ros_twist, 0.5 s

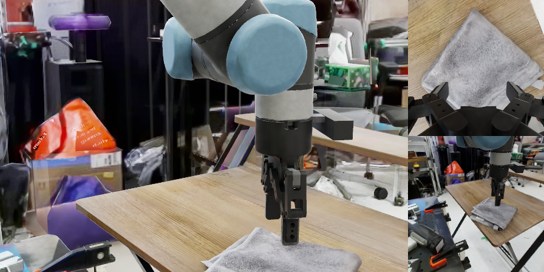R 562 23 75, 0 0 -100, -39 -92 0, 85. Camera 126 -538 362, 48 85 -22, 87 -49 0

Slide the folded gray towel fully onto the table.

twist: {linear: {x: -0.002, y: -0.001, z: 0.000}, angular: {x: 0.00, y: 0.00, z: 0.00}}
gripper: {position: 0.085}
